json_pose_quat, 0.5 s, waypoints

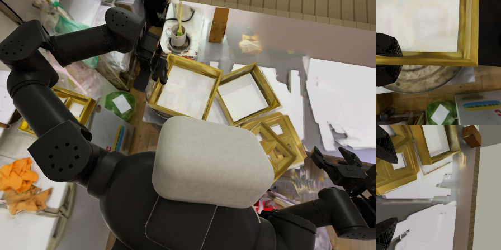R 373 -458 208, 76 27 -59, 36 -93 4, 92. L 376 282 157, 0 0 -100, -7 100 0, 8. Camera 91 21 911, 19 8 -98, 40 -92 0
{"right": {"position": [0.373, -0.458, 0.208], "rotation": [0.065, -0.876, -0.170, -0.447], "gripper": 0.092}, "left": {"position": [0.376, 0.282, 0.157], "rotation": [0.001, 0.036, -0.999, -0.002], "gripper": 0.008}}

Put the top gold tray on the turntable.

{"left": {"position": [0.371, 0.312, 0.150], "rotation": [0.000, 0.000, -1.000, 0.001], "gripper": 0.000}}
